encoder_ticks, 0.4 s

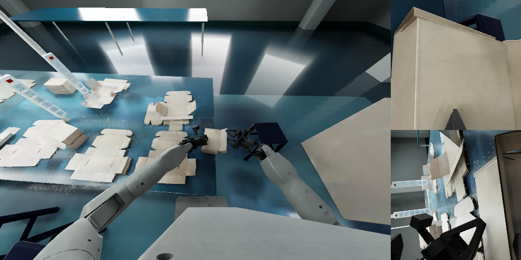R joints 10 -37 14 107 -119 -28 -11, 512 -148 139, 63 73 -27, -17 -22 -96, 90. L joints 15 34 -49 -101 90 20 -23, 528 -22 69, 53 -63 -57, -15 -73 67, 0. Torso joints -272. Base. Camera 161 61 755, 54 0 -84, 0 -100 0
2162,1629,2209,3270,695,1726,1923,90,2219,2434,1486,897,3074,2273,1786,0,-272,0,0,2048

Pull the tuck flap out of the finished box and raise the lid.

2163,1635,2212,3309,677,1757,1854,89,2221,2434,1486,895,3074,2276,1783,0,-272,0,0,2048
